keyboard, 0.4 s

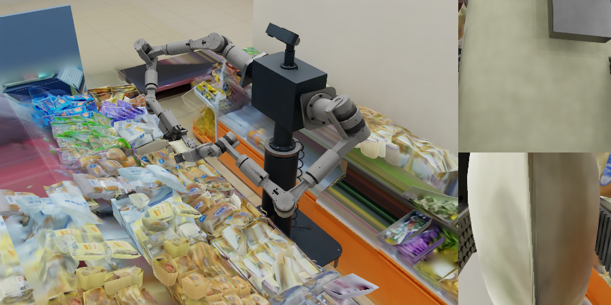R -170 1064 1567, 54 32 -78, -28 94 20, 61. L -170 1068 1553, -38 54 74, 85 -10 52, 72. Camera 1274, 0 56 83, 100 0 0

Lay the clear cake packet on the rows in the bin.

R> r1 s1 q1 x20 L> x1
